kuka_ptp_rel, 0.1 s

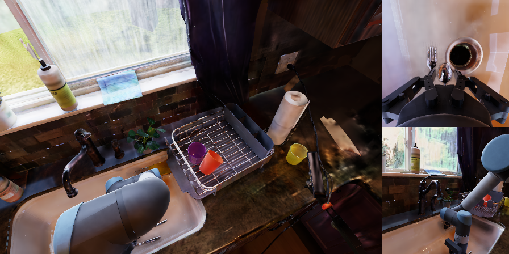R joints -179 -36 92 34 87 -267, 462 152 -192, 0 5 -100, 100 -4 0, 51. Camera 151 -1 861, 58 -26 -77, -41 -91 0

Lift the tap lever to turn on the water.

PTP_REL {A1 -0.02, A2 -0.58, A3 0.23, A4 0.37, A5 0.02, A6 0.00}
GRIP(51.2)
